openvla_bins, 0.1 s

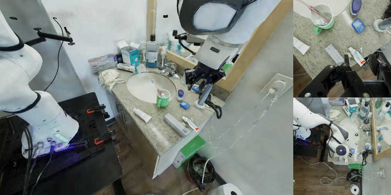R 200 -42 459, -2 53 85, 100 1 2, 43. Camera 518, 1 -72 -70

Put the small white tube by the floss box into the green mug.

128 134 135 125 124 124 127
